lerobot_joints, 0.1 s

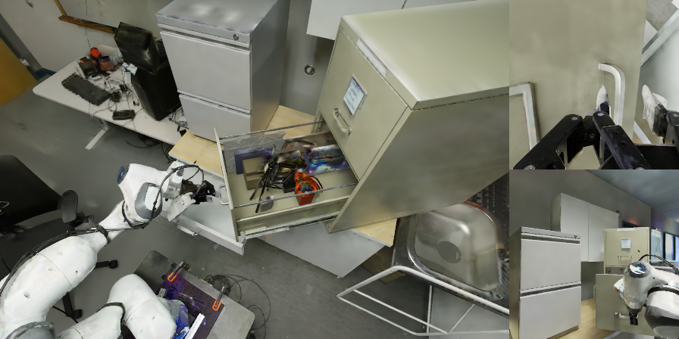R joints -13 -43 31 -153 -25 134 -14, 434 22 239, 49 -50 -72, -49 52 -70, 33. Camera 102 -346 1116, 49 28 -82, 50 -87 0
{"j1.pos": -12.6, "j2.pos": -43.3, "j3.pos": 30.6, "j4.pos": -153.3, "j5.pos": -25.4, "j6.pos": 134.1, "j7.pos": -13.6, "grip.pos": 41}

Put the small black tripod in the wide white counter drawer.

{"j1.pos": -13.3, "j2.pos": -44.2, "j3.pos": 31.7, "j4.pos": -142.2, "j5.pos": -18.7, "j6.pos": 120.3, "j7.pos": -10.5, "grip.pos": 42}
